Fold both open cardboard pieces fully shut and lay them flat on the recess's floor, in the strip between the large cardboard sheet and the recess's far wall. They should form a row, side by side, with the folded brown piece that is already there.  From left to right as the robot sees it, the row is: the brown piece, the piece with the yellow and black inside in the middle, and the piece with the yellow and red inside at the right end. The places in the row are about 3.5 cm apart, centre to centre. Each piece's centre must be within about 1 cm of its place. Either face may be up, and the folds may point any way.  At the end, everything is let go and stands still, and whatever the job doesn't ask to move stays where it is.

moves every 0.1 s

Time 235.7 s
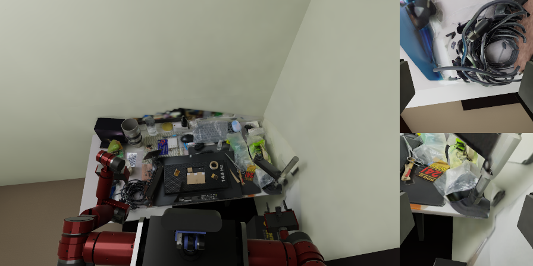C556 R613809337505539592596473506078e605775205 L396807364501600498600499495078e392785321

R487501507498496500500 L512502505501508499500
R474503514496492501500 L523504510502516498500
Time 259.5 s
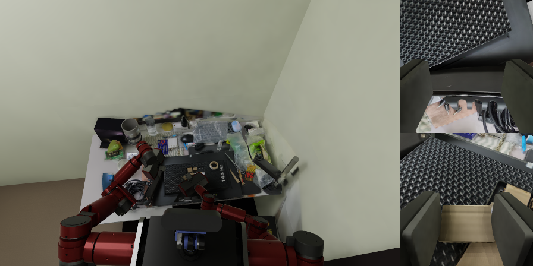C556 R489825383456560567584500555036e579785303 L452810379520598494470500404051e402771335

R534501523499520499500
R534501522498520500500
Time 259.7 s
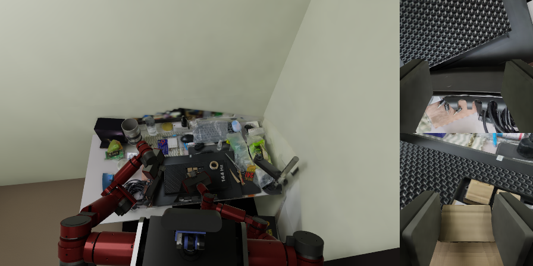C556 R497826388467561572591500541036e578785302 L452810379520598494470500404051e402771335

R534501523498520499500e489498496
R533501523499520499500e487496498
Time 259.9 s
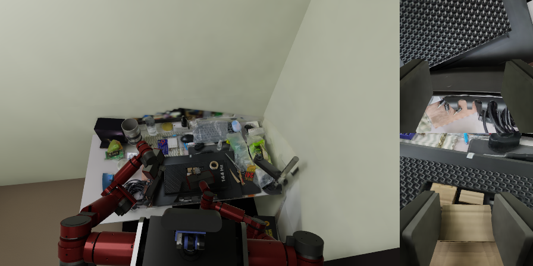C556 R505826392479562576596500527036e576784302 L452810379520598494470500404051e402771335

R525500517499516500500
R519499514499511499500
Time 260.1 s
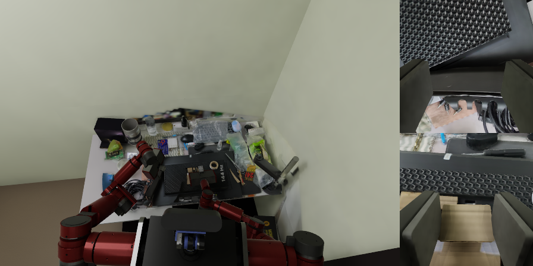C556 R510826395488563577599500516036e574783302 L452810379520598494470500404051e402771335

R510499508499506500500
R502499502
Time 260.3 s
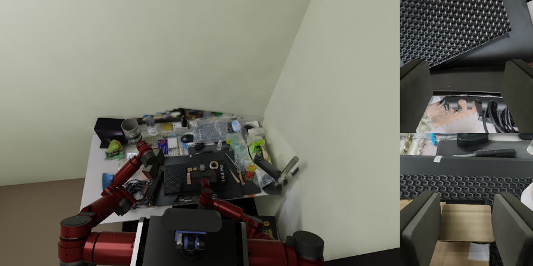C556 R511826397490563577599500513036e574783303 L452810379520598494470500404051e402771335

hold
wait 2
R499504504
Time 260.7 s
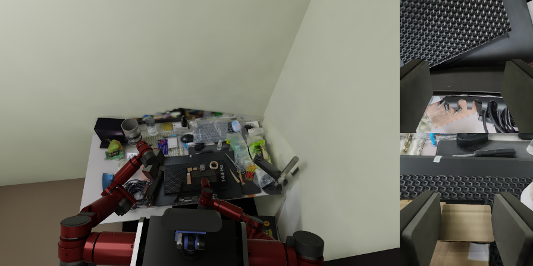C556 R511827397490563577599500513036e573782303 L452810379520598494470500404051e402771335

R498508508
R499507507
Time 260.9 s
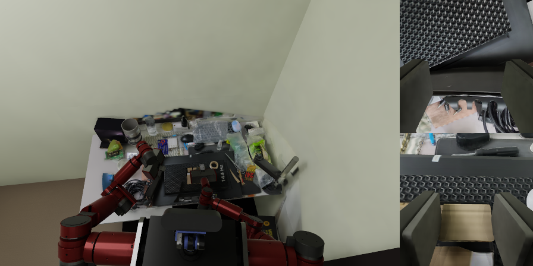C556 R511828399490563577599501513036e572782303 L452810379520598494470500404051e402771335

R499506505
R500506502
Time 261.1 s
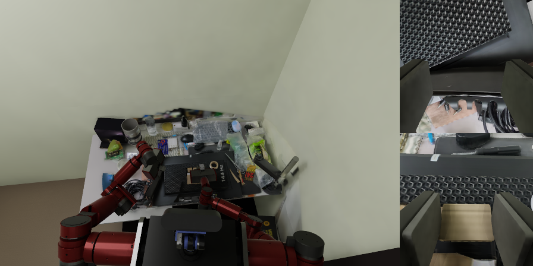C556 R511830399490563577599501513036e572781304 L452810379520598494470500404051e402771335

R500505500
R500504500500500499514
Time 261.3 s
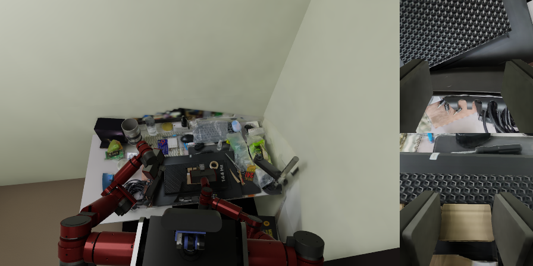C556 R511831400490563577599500513040e571781303 L452810379520598494470500404051e402771335

R500502500500500499509
hold
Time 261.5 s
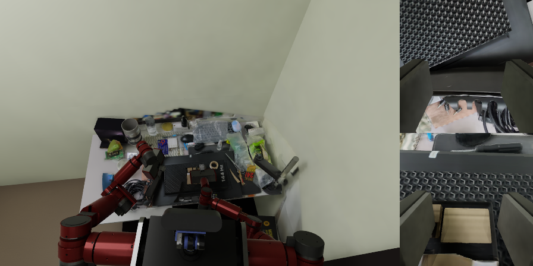C556 R511831399490563577599500513046e571781303 L452810379520598494470500404051e402771335

Re504500503
Re504500503
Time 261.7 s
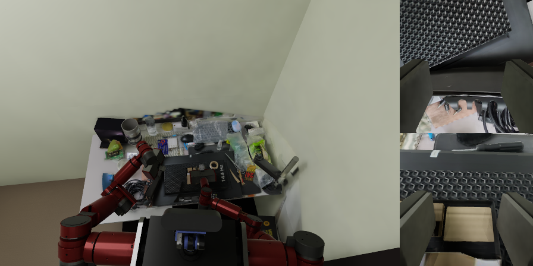C556 R511831399490563577599500513046e571781304 L452810379520598494470500404051e402771335

hold
hold
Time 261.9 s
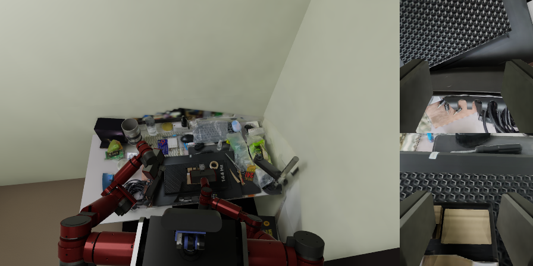C556 R511831400490563577599500513046e572781304 L452810379520598494470500404051e402771335

hold
R500490498
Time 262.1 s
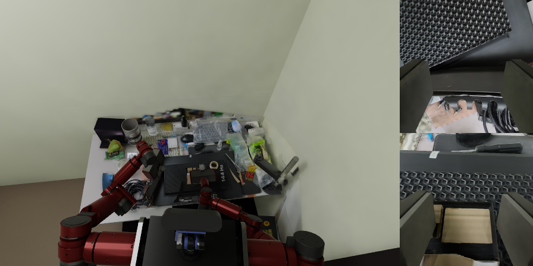C556 R511830399491563577599500513046e572781304 L452810379520598494470500404051e402771335

R501479496
R503475484500500501509
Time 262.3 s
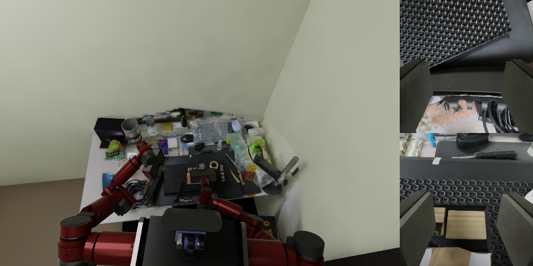C556 R511825397491563577599499513049e573782304 L452810379520598494470500404051e402771335

R504474471500499501509
R504481472500499501509
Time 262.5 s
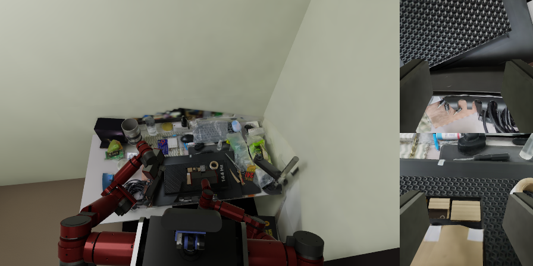C556 R512819391490563577599500513056e576784302 L452810379520598494470500404051e402771335

R503487478500500501505
R502494488
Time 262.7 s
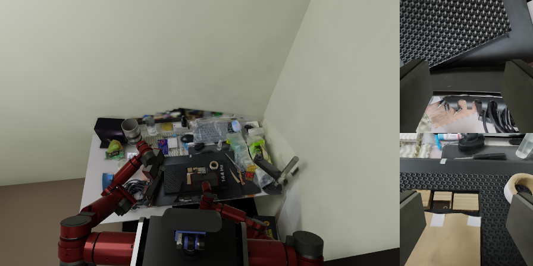C556 R512817388490563577599500513060e577786300 L452810379520598494470500404051e402771335

R500499496
hold
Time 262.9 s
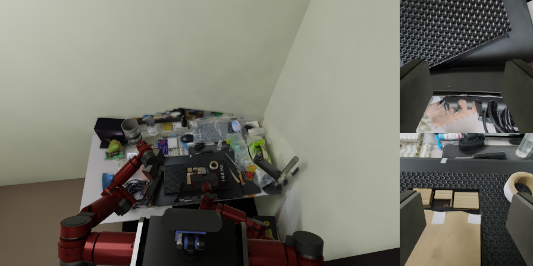C556 R512817387490563577599500513060e577786300 L452810379520598494470500404051e402771335

hold
hold
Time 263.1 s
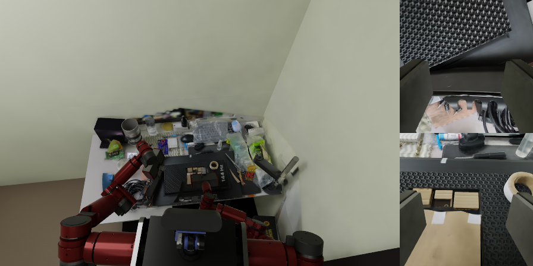C556 R513817387490563577599500513060e578786300 L452810379520598494470500404051e402771335

hold
hold
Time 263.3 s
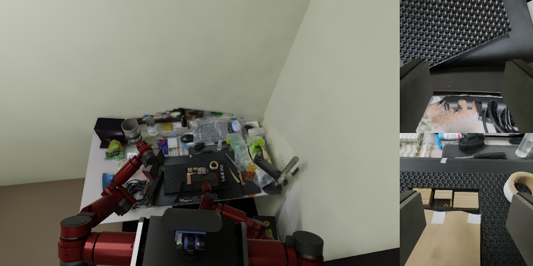C556 R513817387490563577599500513060e578786300 L452810379520598494470500404051e402771335

hold
hold
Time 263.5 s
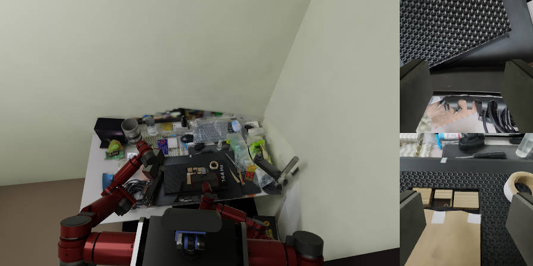C556 R513817387490563577599500513060e578786300 L452810379520598494470500404051e402771335

hold
hold
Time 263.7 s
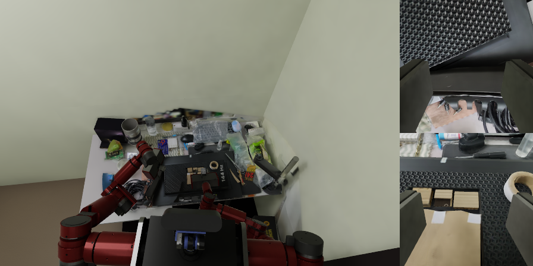C556 R513817387490563577599500513060e578786300 L452810379520598494470500404051e402771335

hold
hold
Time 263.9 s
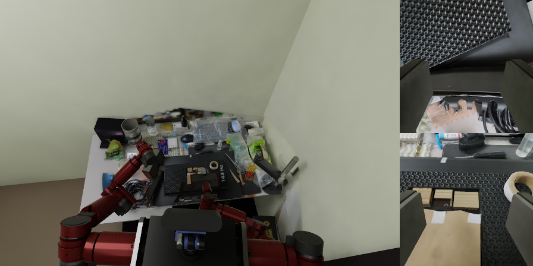C556 R513817387490563577599500513060e578786300 L452810379520598494470500404051e402771335

done
